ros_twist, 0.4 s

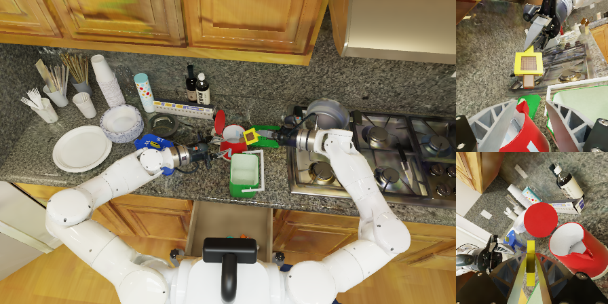R 560 -105 257, 39 87 -31, 52 -48 -70, 9. L 522 22 214, 41 -89 -18, -85 -31 -41, 34. Camera -104 6 1113, 55 1 -83, 3 -100 1

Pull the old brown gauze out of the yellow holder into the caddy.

right_twist: {linear: {x: -0.006, y: -0.006, z: -0.005}, angular: {x: 0.08, y: -0.01, z: 0.05}}
right_gripper: {position: 0.000}
left_twist: {linear: {x: 0.012, y: -0.028, z: -0.001}, angular: {x: 0.00, y: -0.01, z: 0.00}}
left_gripper: {position: 0.034}
